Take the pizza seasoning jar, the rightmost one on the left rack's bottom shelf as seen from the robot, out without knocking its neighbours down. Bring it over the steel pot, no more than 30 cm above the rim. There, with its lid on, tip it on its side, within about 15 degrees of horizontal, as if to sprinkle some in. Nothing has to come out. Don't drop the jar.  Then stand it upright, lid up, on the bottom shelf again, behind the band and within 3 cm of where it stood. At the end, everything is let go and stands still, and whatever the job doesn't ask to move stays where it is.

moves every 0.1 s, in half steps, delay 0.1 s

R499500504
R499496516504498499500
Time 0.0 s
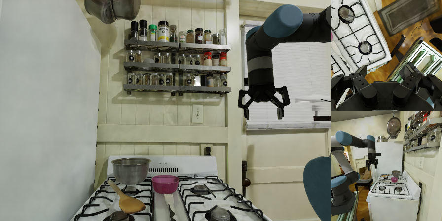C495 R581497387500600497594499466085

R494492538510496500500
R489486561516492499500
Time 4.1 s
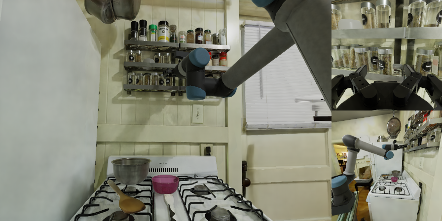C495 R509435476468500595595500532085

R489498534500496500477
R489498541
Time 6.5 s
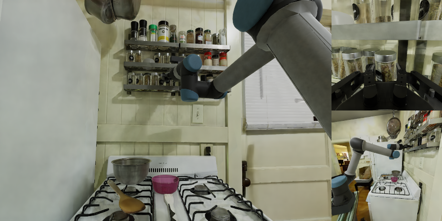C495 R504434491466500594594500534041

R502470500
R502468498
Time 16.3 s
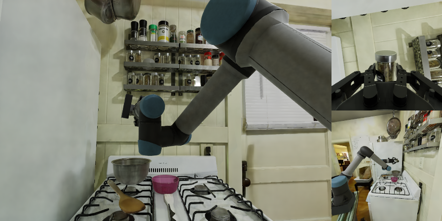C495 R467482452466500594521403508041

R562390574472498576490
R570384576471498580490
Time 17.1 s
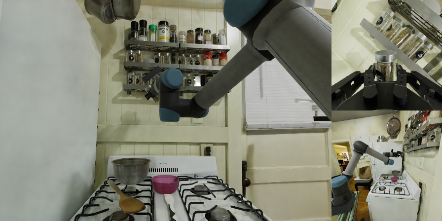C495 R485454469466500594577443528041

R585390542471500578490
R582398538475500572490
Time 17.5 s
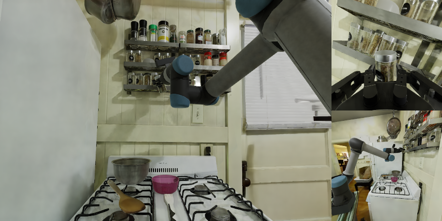C495 R495441474466500594591474533041

R559430519481498551490
R548444514485498542490
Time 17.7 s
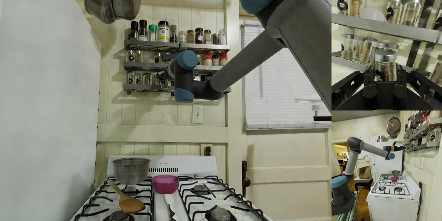C495 R499436475466500594593486534041

R534460511490498531490
R523474507494500519490
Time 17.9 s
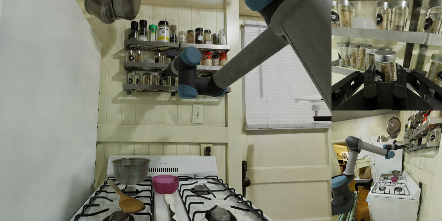C495 R501432476466500594594495534041

R513486505496500509490
R507494504
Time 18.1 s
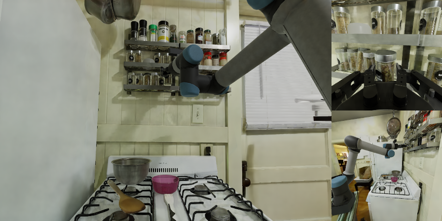C495 R503431476466500594594499534041

R504498503
hold
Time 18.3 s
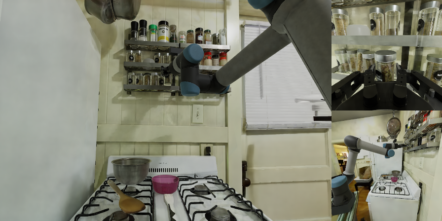C495 R503431476466500594594500534041

hold
hold
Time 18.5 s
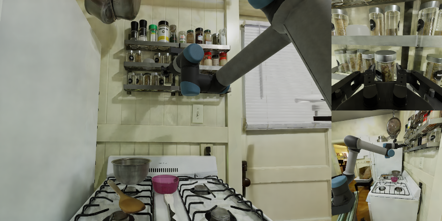C495 R503431476466500594594500534041

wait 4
R501500513
R503500523
R503502535
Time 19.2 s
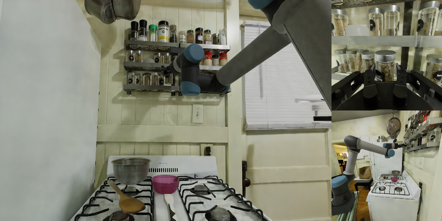C495 R503430477466500594594500534041

R503504544
R503506544
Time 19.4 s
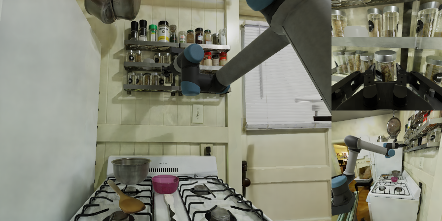C495 R504430479466500594594500534041

R503506546
R501506543
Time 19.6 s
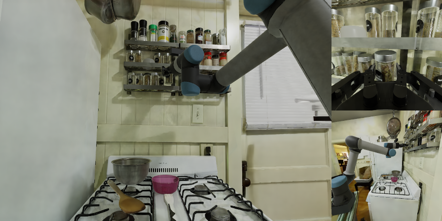C495 R504429481466500594594500534041

R501506543
R502506541
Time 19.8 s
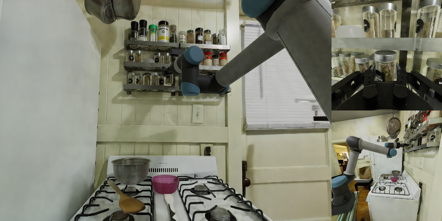C495 R504429484466500594594500534041

R501506533
R500506531
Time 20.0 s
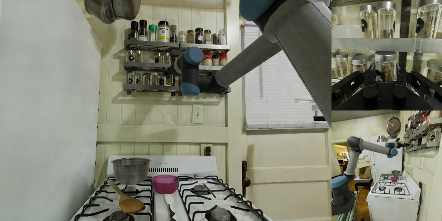C495 R504429486466500594594500534041

R500508529
R500508529
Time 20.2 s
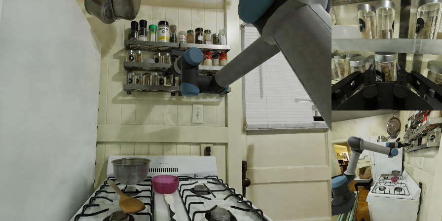C495 R504429487466500594594500534041

R501508527
R501512525
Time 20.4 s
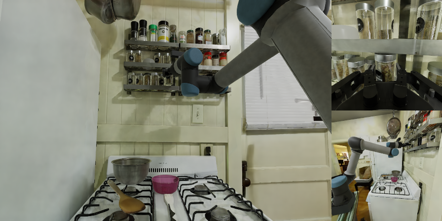C495 R504428489466500594594500534041

R499516522
R499516516
